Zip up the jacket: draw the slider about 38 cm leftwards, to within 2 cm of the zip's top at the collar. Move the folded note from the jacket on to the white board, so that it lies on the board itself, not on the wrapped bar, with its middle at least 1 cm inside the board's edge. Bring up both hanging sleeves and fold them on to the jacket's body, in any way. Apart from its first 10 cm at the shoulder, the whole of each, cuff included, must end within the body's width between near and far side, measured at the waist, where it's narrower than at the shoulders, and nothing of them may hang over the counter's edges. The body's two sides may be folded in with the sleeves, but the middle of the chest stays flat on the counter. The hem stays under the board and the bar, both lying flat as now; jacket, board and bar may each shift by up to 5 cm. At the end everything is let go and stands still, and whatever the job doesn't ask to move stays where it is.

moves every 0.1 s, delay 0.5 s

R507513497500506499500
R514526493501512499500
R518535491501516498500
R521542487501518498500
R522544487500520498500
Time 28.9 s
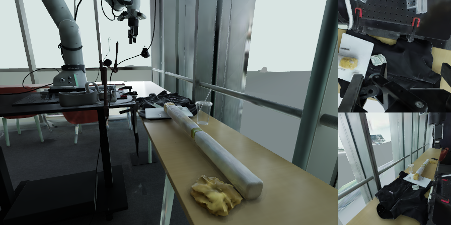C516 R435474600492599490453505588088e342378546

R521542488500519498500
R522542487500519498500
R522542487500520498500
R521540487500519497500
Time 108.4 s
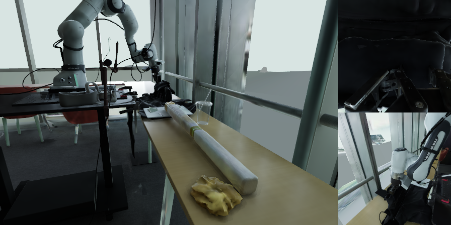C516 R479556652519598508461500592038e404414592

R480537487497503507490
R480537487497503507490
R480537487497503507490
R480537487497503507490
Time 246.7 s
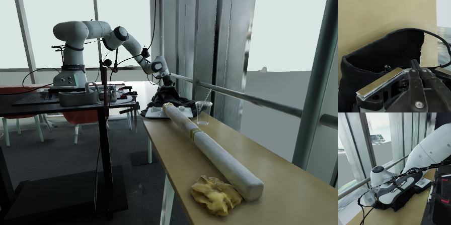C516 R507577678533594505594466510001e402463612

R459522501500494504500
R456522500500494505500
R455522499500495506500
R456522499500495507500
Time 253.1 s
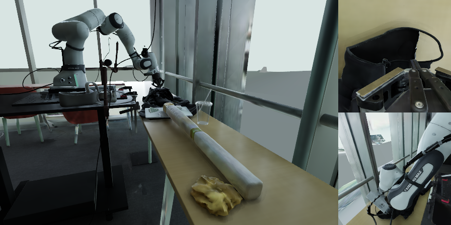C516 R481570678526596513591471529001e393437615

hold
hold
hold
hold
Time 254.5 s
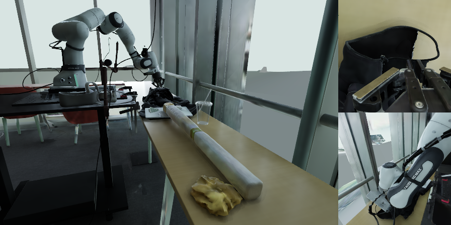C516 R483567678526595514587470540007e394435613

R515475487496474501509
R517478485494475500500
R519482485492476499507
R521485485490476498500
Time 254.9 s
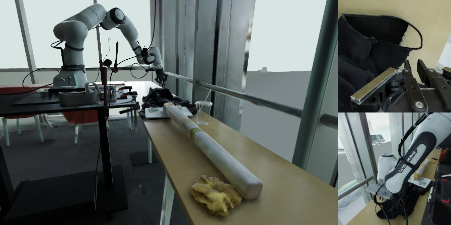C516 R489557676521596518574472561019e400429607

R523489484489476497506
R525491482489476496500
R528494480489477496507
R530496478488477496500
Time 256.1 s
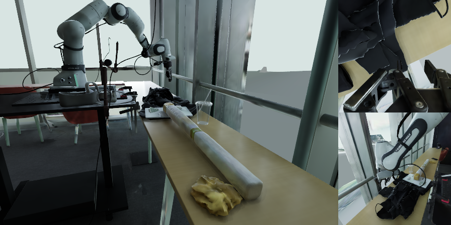C516 R506546659517598506512492599042e409426597

R521510490500490497500
R519509494500490497500
R517510495500491497500
R517509495500492497500
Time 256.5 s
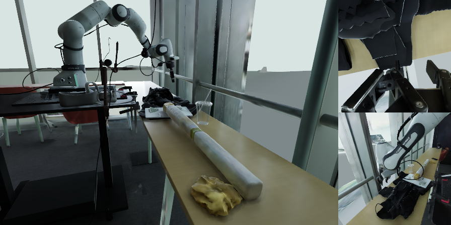C516 R512549651518598502490500599048e412428594

R517509495501493497500
R517508496501493497500
R517508496501494497500
R517507496501494497500
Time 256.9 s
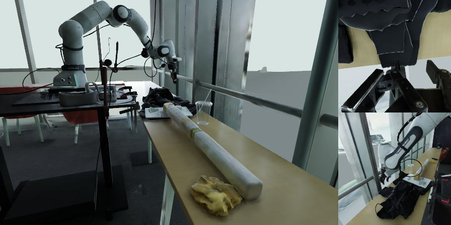C516 R515550648517598503482500598048e415430592

R515506498501496497500
R514505499500497497500
R512503501500498497500
R512503502500499497500
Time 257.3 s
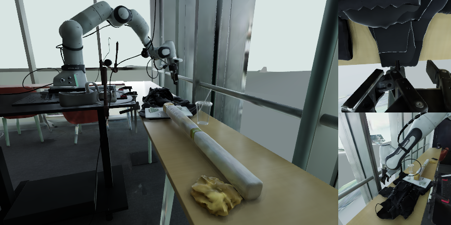C516 R516552646517598505476500597048e416431590

R511502502
R511503501
R510503500
R507503500
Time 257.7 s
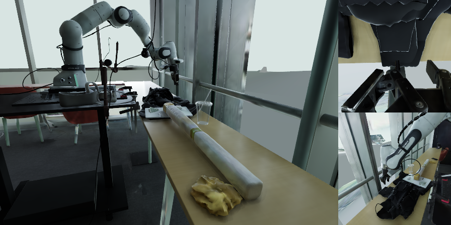C516 R517553645517598505473500596048e417432589

R504502500
hold
hold
R499498501
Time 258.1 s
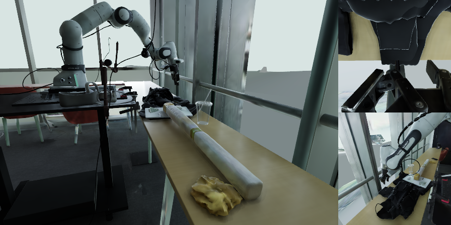C516 R519553646519598505471500596048e418433589

hold
hold
hold
hold
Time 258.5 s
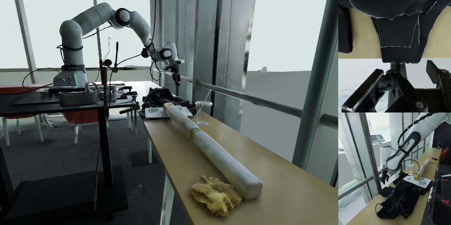C516 R520554646520598506472500596048e419434589

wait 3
R498514499499500503500
R498528499499500505500
R498541499498500507500
R501549501499500507500
R503538503500500506500
R505535504500499505500
R505531504500499505500
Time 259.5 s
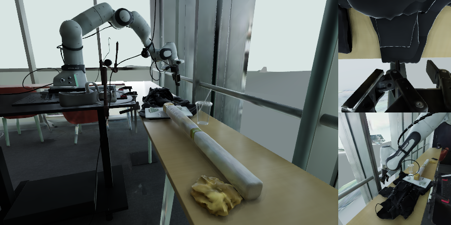C516 R519555646518598505472500596048e419436589

R504524505501499504500
R504522505501499503500
R503520504502499503500
R502515504502499503500
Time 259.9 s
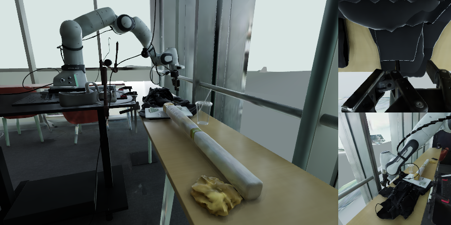C516 R518567645513599502473501596048e421445590

R502514503502499502500
R501513503502499502500
R500513503501499502500
R500513503501498502500
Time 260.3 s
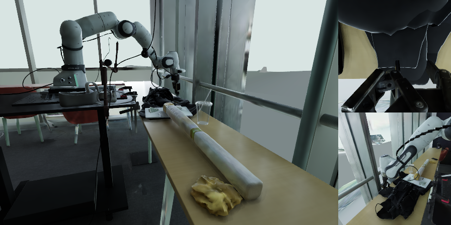C516 R519574645512599501473502596048e422452590

R500513503501499502500
R500513503501499502500
R500512503501499502500
R499509503502499502500
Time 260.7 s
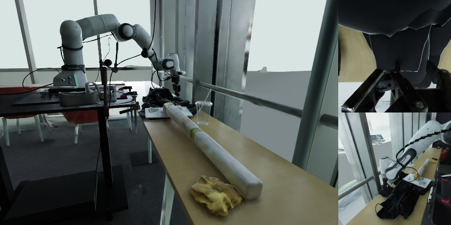C516 R520577645512599502473502596048e422456590

R499506502502499502500
R499504502502499502500
R500502502502499502500
R500502503502499502500
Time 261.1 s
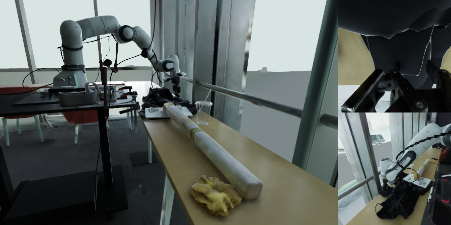C516 R520580645512599501473502596048e422459590

R499503503502499502500
R498503502501498502500
R498503501
R499501501
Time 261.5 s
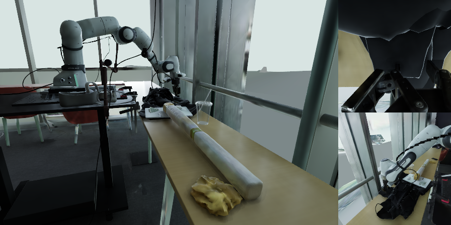C516 R520581645512599501473502596048e422460590

hold
hold
hold
hold
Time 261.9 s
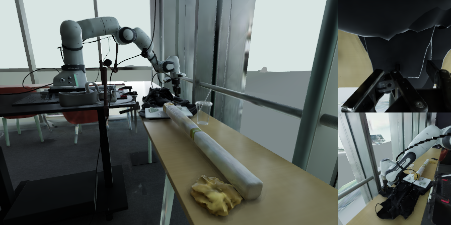C516 R520581645510599503472500596048e423461589

hold
R500500500500501500460
R500500500500501500460
R500500499500500500460
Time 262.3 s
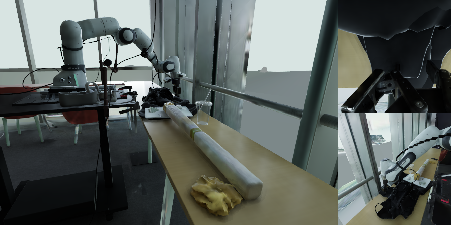C516 R520581646510599503472500596048e423462589

R499501499500500500466
R498501500500500500476
R498501501500500500483
R498501501500500500483
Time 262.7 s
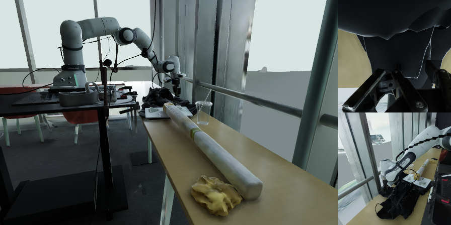C516 R520581646510599503472500596035e423462589

R498501501500500500483
R498501501
R498501501
R498501501
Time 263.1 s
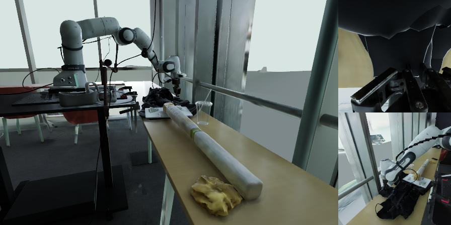C516 R520581645510599503472500596018e423461589

R498501501
R498501501
R498501501
R498501501
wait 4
R502495502500500498490
R504490502501500497490
R506485503501500495490
R508480503501500494490
R511476504501500493490
R513471504501500493490
R515468504501500492490
R515466504501500492490
R515464503501500492490
R514463503501500492490
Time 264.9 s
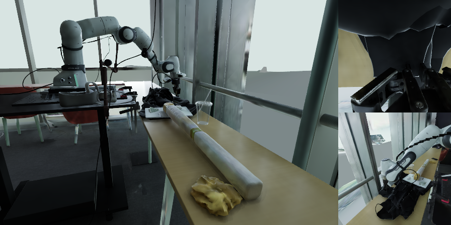C516 R520580646512599505472499596018e423459589

R513460502501500491490
R511458501501500492490
R509457500501500492490
R508455498500500493490
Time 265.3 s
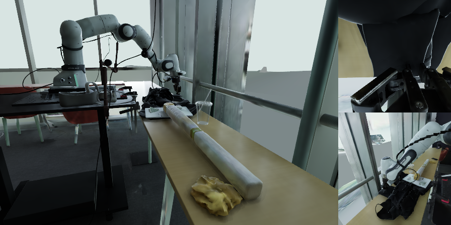C516 R523575647518598506472499596018e422455590

R506464496500501494490
R504473495499501496490
R503481495499501497490
R504486495
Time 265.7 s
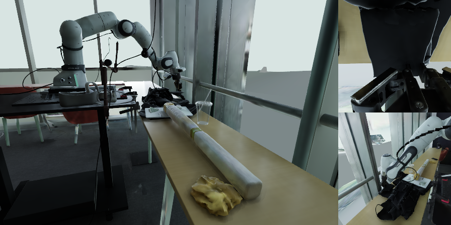C516 R526566649525596509471498596018e421448590

R506487495
R507487496
R506488495
R505491495
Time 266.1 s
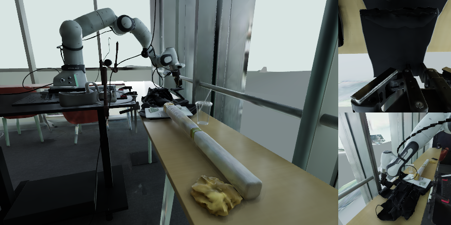C516 R526562649527596510471498596018e420443590

R503496495
R502500494
R501502494
R501503495
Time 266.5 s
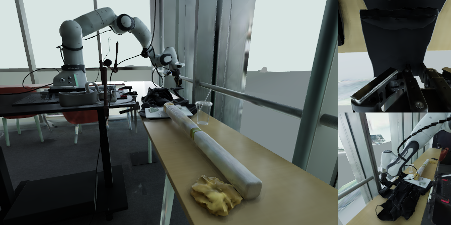C516 R527560649529595510472498596018e420442590

R502502495
R503501495
R503501495
R503501496
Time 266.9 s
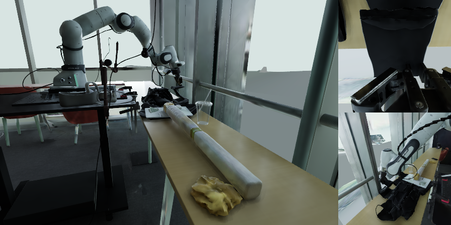C516 R527558649530595510472499596018e420441590

R502501496
R502501497
R501501498
R501501498
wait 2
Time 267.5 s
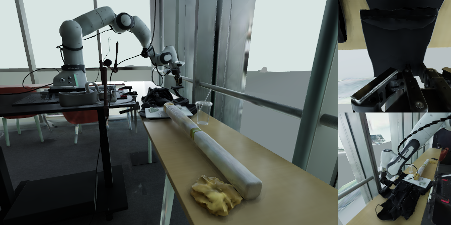C516 R527558648530595509473499596018e420441590

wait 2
R501490500
R501479500
R500468500
R499461500500499499490
R495458499
R491458497
R486460497
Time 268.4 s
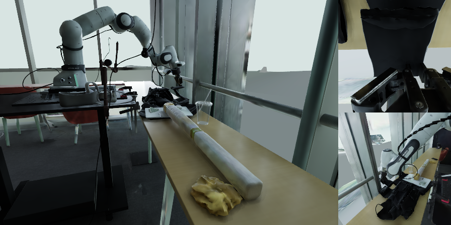C516 R527557648530595509473500596018e419439590

R483461496
R479462496
R477463495
R472465494
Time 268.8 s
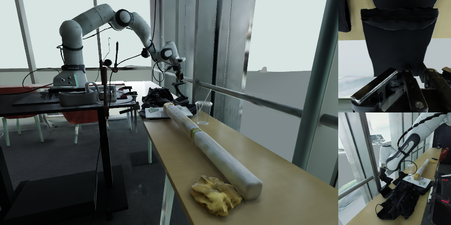C516 R529547648532594509473500596018e418434589

R468467494
R463471492500499502490
R460474492
R457481491500499502490
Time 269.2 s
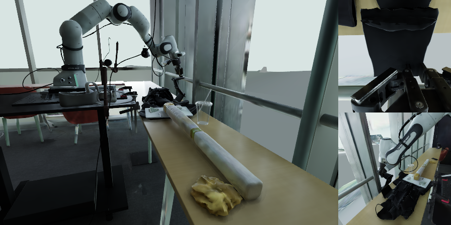C516 R527536647532594509473500596018e415425587

R456485491500500502490
R458492492
R463496494500500500490
R468498495
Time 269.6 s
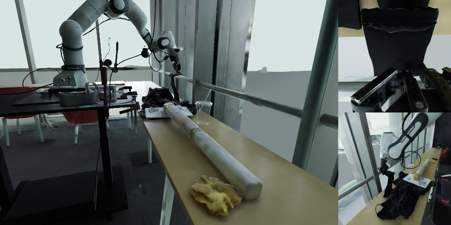C516 R521529645530595509472500596018e411416585

R478497498
R482496499501500499490
R486496500
R487496501
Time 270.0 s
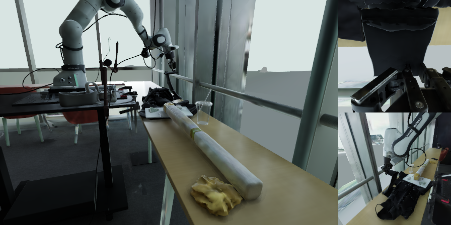C516 R510527642527596507472500596018e406409584

R488496501
R488496501502500499490
R488495502
R490495502
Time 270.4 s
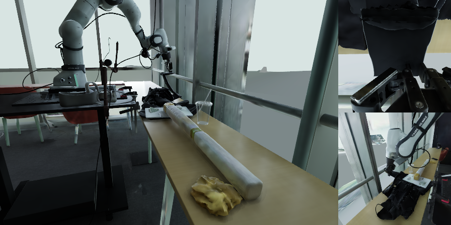C516 R504529640525596506472501596018e403406583

R492494503
R494494504
R496493505
R497493506
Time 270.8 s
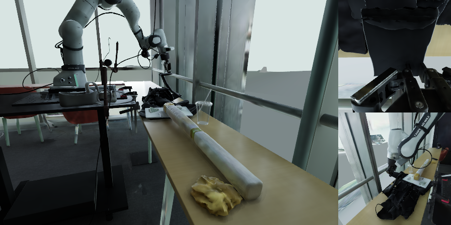C516 R501530639525597506472501596018e402405583

R498493506
R498493506
R498494506
R498495506
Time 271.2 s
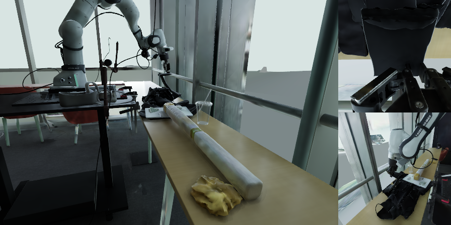C516 R500530638524597506472501596018e402404582

R498497506
R499499505
R500500504
R500500504
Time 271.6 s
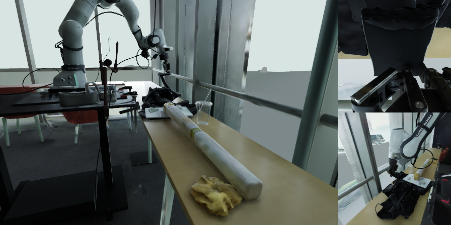C516 R500529638525596507472500596018e401403582

R500500504
R500500504
R500500504
R500500504
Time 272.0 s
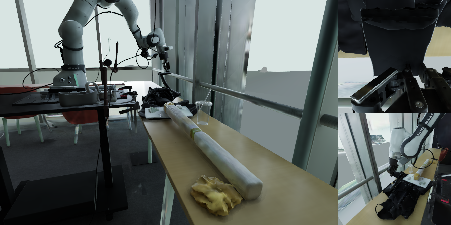C516 R500528639526596508472500596018e401402582

R500500503
R500500503
R500500503
R500500503
R500500503
R500500503
R501500502
R501500502
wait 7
R494495498
R488487497
R479489494
R470492491499500501490
R464502489499499502490
R463511488
R466517488499499502490
